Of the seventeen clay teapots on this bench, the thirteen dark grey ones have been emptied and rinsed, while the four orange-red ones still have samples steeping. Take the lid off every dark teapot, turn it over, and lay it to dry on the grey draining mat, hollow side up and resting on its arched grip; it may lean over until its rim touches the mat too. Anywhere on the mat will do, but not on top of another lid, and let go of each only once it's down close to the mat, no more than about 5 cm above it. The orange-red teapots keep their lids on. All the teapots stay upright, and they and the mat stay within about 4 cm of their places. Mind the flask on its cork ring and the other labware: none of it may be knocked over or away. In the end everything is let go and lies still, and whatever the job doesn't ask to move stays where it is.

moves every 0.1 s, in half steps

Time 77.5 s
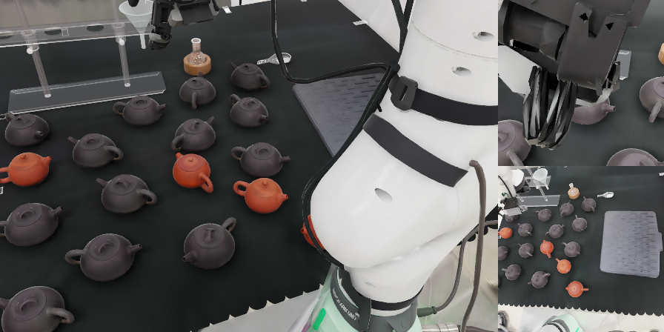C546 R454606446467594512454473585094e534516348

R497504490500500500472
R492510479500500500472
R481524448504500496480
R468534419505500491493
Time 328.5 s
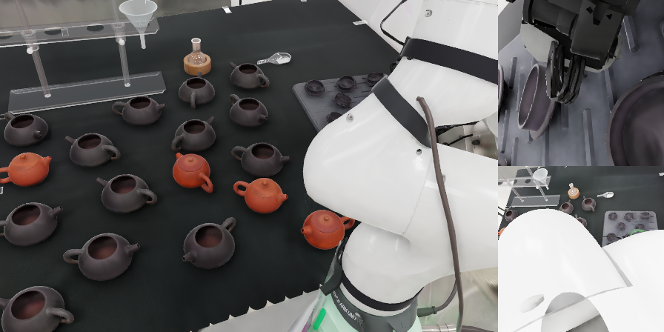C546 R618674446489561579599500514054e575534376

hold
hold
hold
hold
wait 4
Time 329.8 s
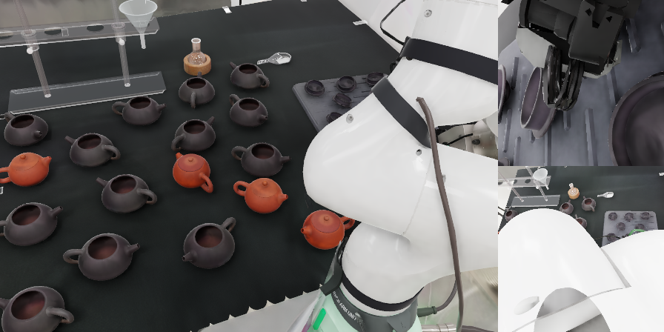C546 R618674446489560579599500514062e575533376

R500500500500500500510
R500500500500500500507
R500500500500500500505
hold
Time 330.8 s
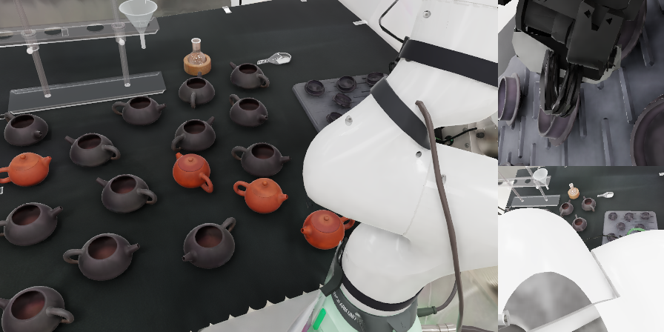C546 R619668446489562578599500514067e573530371

R499388470469500495500
R498384460463500494500
R499386452461500494500
R501400446465502493500
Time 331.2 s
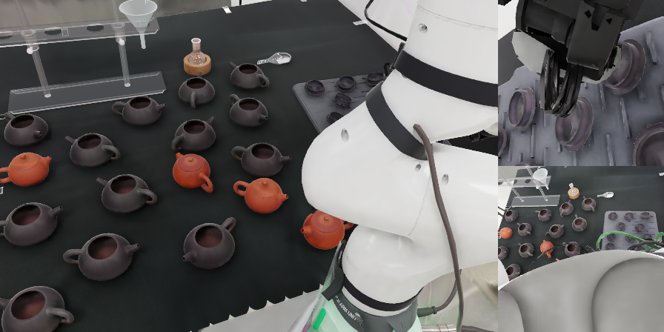C546 R619652442490574566599501515067e565520357

R506412443471502493500
R509438451479502494500
R508458459485502495500
R507480473490500497500
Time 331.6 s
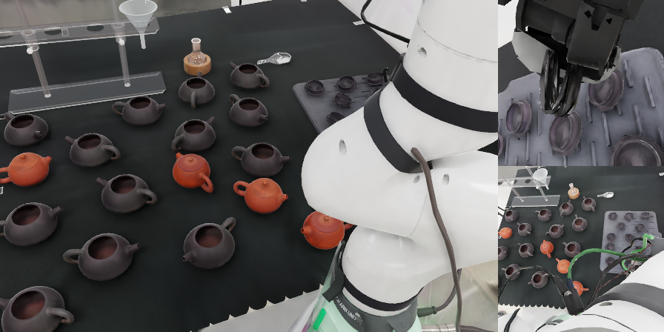C546 R619641436492580560599500514067e562515343

R506496483490500497500
R507502489492498499500
R507504493492498499500
R510502495492498497500
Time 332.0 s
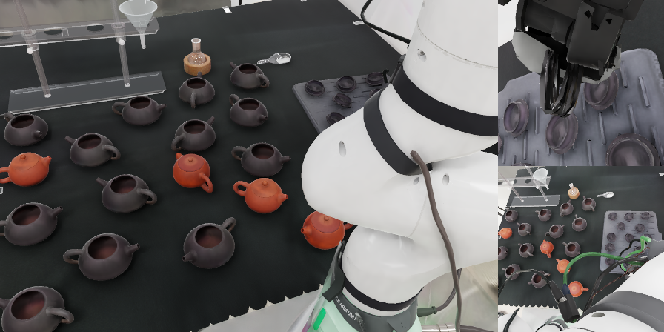C546 R619641434492580559599500514067e561515342

R510502495492498497500
R510500497494500499500
R508496501
R506496503
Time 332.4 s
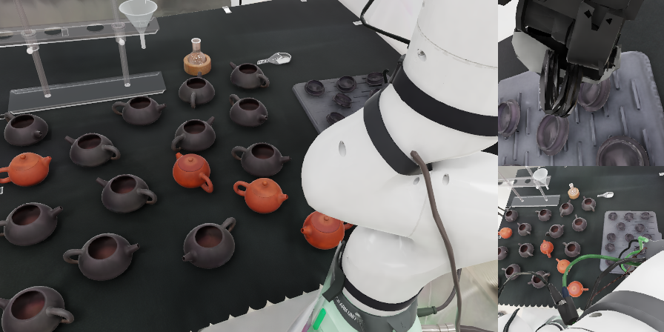C546 R619641434493582557599499514067e561515342

R504498504
hold
hold
hold
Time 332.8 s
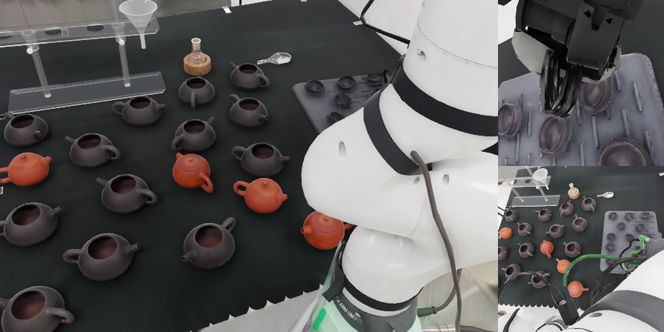C546 R620641434492582557599500514067e561515342

hold
hold
hold
hold
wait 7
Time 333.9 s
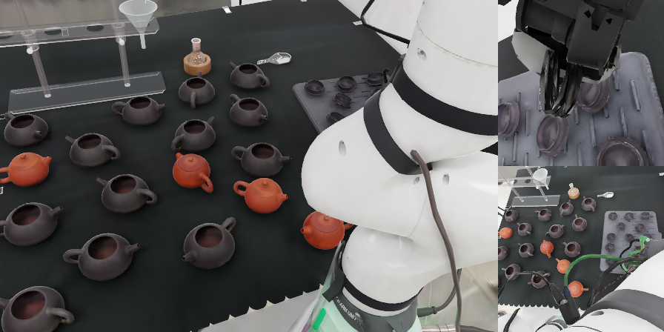C546 R620641434492582556599500514067e561515342

hold
hold
hold
hold
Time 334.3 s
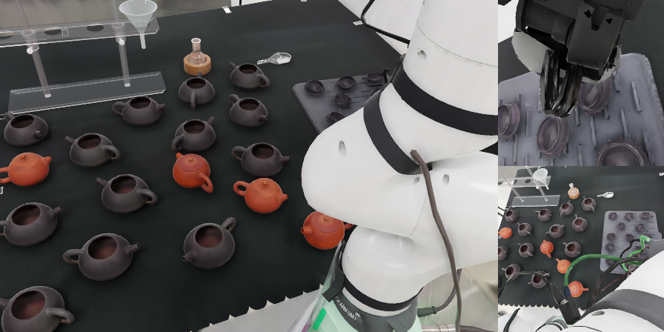C546 R620641434492582556599500514067e561515342

hold
hold
hold
hold
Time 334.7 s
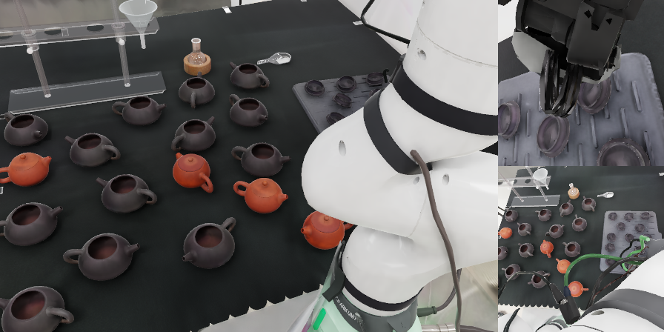C546 R620641434492582556599500514067e561515342

hold
hold
hold
hold
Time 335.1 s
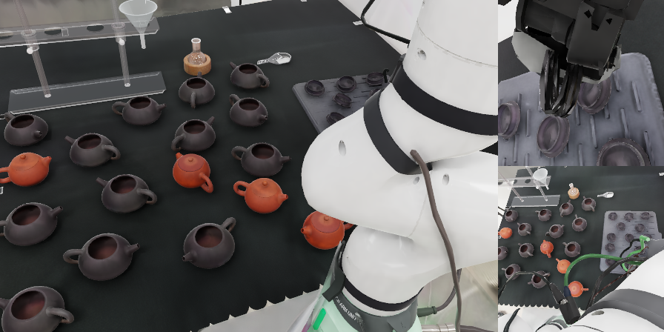C546 R620641434492582556599500514067e561515342

done
